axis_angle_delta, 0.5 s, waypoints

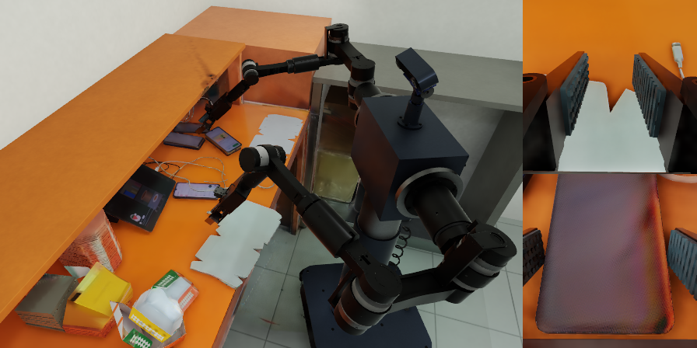R 691 -609 10, 70 -9 -71, -13 -99 0, 80. L 615 30 101, 52 -24 -82, -41 -91 0, 32. Base. Camera 535 810 945, -7 -75 -66, -100 9 0

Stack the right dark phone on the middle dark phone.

right position: -0.4 -0.2 0.2; rotation: -0.91 0.41 0.03 0.3; gripper: 6.4
left position: 0.0 0.1 -0.1; gripper: 3.4
